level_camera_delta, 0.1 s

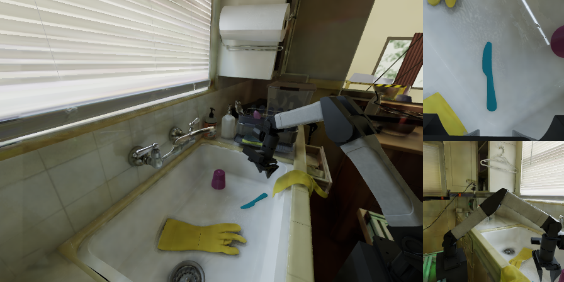R 270 461 640, -17 98 -8, -52 -2 85, 44. Camera 600, 2 43 90, 100 -5 0

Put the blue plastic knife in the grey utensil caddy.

R499509495498495498501
